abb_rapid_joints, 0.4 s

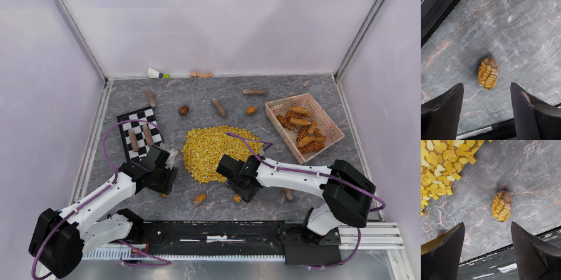R joints 61 89 53 -48 14 101, 143 -60 55, 26 -2 -96, -64 -75 -16, 55. L joints -31 59 31 -40 -3 -8, 163 211 55, 34 -15 -93, -38 -92 1, 51. Camera -153 0 959, 49 4 -87, 1 -100 -4
T_ROB_R: MoveAbsJ [60.5,88.9,53.2,-48.1,14.1,101.3], vmax, fine, tool0;
T_ROB_R: g_MoveTo 54.7;
T_ROB_L: MoveAbsJ [-31.1,59.5,31.1,-39.9,-3.0,-8.3], vmax, fine, tool0;
T_ROB_L: g_MoveTo 51.2;

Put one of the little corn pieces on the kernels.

T_ROB_R: MoveAbsJ [61.0,89.9,54.4,-50.7,13.6,104.0], vmax, fine, tool0;
T_ROB_L: MoveAbsJ [-30.3,59.7,31.1,-39.5,-2.4,-7.6], vmax, fine, tool0;
